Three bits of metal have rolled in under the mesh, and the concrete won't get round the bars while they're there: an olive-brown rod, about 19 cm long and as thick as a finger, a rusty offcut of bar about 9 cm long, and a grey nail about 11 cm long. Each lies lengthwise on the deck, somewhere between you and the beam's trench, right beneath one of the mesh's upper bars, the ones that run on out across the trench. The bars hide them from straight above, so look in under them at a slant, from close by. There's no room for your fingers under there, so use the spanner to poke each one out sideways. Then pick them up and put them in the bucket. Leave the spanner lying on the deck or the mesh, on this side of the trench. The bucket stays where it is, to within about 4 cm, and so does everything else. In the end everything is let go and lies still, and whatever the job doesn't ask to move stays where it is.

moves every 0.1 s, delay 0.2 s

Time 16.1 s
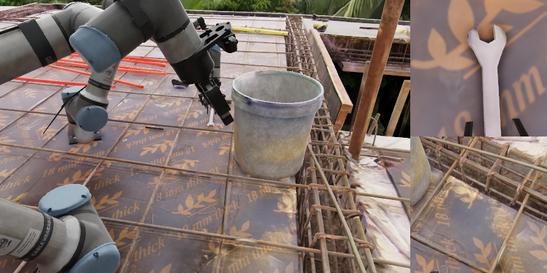C531 R506575403545588516531501405088 L502673593498593464400500506035

L499506501
L499504501
L499502501500500500465
L499502500500500500465
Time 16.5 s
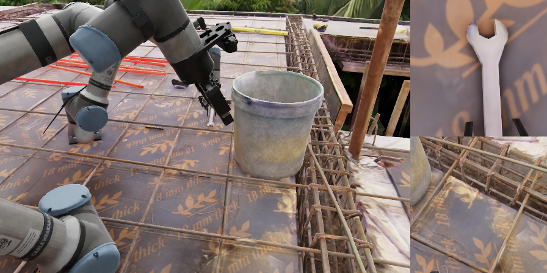C531 R506575403545588516531501405088 L502675593498593464400500506035

L499501500500500500465
hold
L500500500500500500480
L500500500500500500485
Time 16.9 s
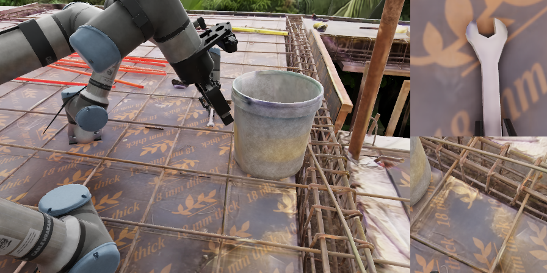C531 R506575403545588516531501405088 L501675593498593464400500506015

L500494500500500500485
L500488500500500500485
L500483500
L500477500
L501473501
L501472501
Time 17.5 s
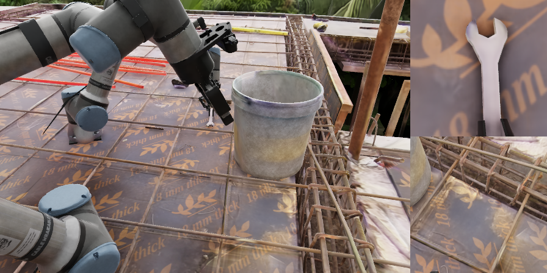C531 R506575403545588516531501405088 L501673593497593463400499506015

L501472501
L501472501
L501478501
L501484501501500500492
